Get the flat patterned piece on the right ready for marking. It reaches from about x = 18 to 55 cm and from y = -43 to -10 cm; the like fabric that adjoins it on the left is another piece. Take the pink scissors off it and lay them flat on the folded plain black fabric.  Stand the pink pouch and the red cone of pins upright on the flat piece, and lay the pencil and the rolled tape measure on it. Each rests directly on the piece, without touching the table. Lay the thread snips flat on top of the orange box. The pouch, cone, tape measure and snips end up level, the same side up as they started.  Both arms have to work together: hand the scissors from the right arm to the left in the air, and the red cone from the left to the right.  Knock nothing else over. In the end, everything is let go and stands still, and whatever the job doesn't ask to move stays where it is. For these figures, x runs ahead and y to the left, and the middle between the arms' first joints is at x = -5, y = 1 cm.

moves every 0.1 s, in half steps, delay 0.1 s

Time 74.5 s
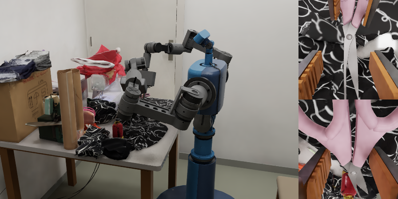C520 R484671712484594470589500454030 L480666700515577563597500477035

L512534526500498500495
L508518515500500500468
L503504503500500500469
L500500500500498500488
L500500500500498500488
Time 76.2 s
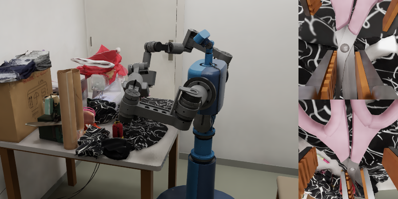C520 R485669712485594470589500455051 L483672704514577562598500479013

R525436545493512506500 L487500464
R529454559486520512508 L477498431
R532476564483524514508 L468496405
R533486568481526513509 L459496384
R533488568481526513506 L459498374500496500490
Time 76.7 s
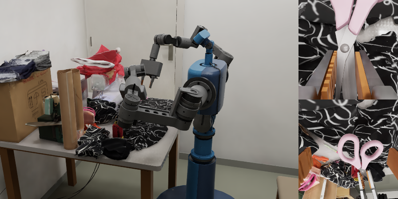C520 R492658725472589463581501441061 L478672688514577562597500478013

R528492555484520512505 L458500372500492500490
R518492541488516509500 L457502373500490500490
R509496520495510503500 L457506373502488500490
R502500508 L457508373501488498490
L457508375500484498490
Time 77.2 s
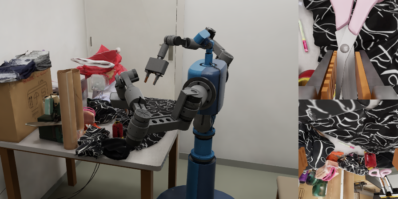C520 R497657735460582460571500430068 L467673654510577563599500484013

L457510375500482500490
L459512374500484500490
L459512374500482498490
L463520390501484498490
L468530405502486500490
